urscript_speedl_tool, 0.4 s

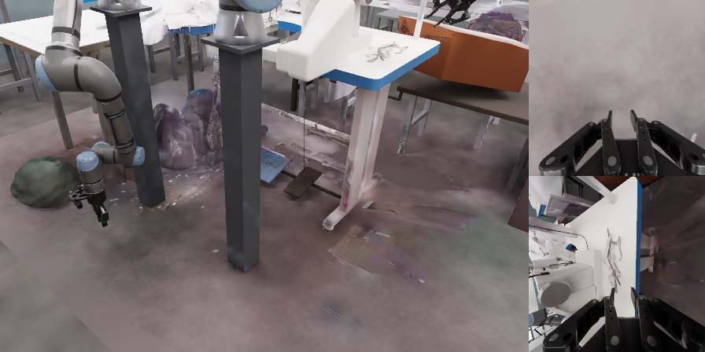R 568 306 1414, -52 76 39, 59 64 -49, 35. L -665 1128 1333, -1 100 -1, -63 0 78, 40. Camera 1213, 1 55 83, 100 -2 0

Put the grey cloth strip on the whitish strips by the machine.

speedl(in_tool([0.000, 0.000, 0.000, 0.00, 0.00, 0.00]), a=5) # right
rq_move(153) # right
speedl(in_tool([0.000, 0.000, 0.000, 0.00, 0.00, 0.00]), a=5) # left
rq_move(140) # left
